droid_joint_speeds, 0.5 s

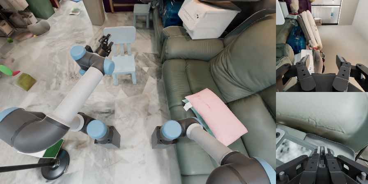R joints -348 -50 90 -171 -88 -11, -761 -558 577, -64 -17 -75, -37 92 11, 6. L joints -204 -109 109 -6 92 92, 519 161 954, 90 -42 11, -11 2 99, 58. Camera -181 -29 1494, 49 1 -87, 1 -100 0

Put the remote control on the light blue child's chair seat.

[0.00, 0.00, 0.00, 0.00, 0.00, 0.00, 1.00, 0.00, 0.00, 0.00, 0.00, 0.00, 0.00, 0.32]
